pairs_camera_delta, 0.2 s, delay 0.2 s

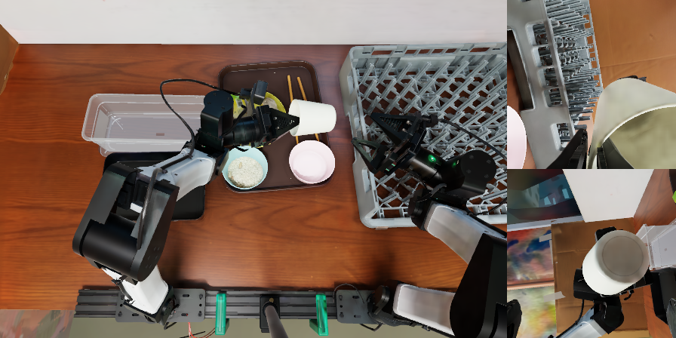R 229 -76 614, -82 -54 17, -8 41 91, 91. L 91 -105 675, 96 -19 20, 16 -17 -97, 6. Camera 792, 0 -33 -94

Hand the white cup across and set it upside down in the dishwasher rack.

R: position x=-38 y=+14 z=+6 rotation rx=-3.5 ry=-3.9 rz=-5.8 | L: position x=-22 y=+19 z=-12 rotation rx=-4.7 ry=+5.6 rz=+0.0 grip=-6
